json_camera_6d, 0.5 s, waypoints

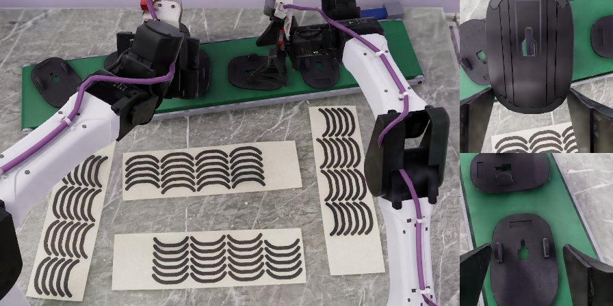R 58 -195 937, -92 2 39, 15 -91 38, 80. L -117 -144 827, 4 -48 88, 100 8 0, 79. Camera 863, 2 -39 -92
{"right": {"position": [0.058, -0.195, 0.937], "rotation": [-0.362, -0.410, -0.837, 0.147, -0.912, 0.383], "gripper": 0.080}, "left": {"position": [-0.117, -0.144, 0.827], "rotation": [0.075, -0.874, -0.480, 0.996, 0.085, 0.000], "gripper": 0.079}}

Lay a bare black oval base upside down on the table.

{"right": {"position": [0.055, -0.178, 0.960], "rotation": [-0.379, -0.436, -0.816, 0.152, -0.899, 0.410], "gripper": 0.079}, "left": {"position": [-0.118, -0.144, 0.828], "rotation": [0.073, -0.876, -0.477, 0.997, 0.081, 0.004], "gripper": 0.065}}
